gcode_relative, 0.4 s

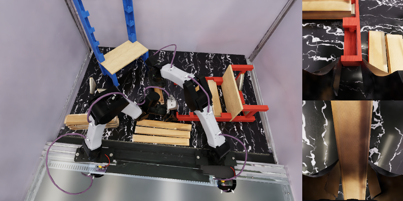R 428 -7 17, 39 7 -92, 18 -98 0, 46. L 220 -119 31, -1 -95 -30, -100 1 1, 35. Camera -193 -1 899, 51 3 -86, 3 -100 -1

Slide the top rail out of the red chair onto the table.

T1 G91 G1 X-0.8 Y0.1 Z0.2 A0.0 B0.0 C0.0 S69.3
T2 G91 G1 X0.0 Y0.0 Z0.0 A0.0 B0.0 C0.0 S0.0
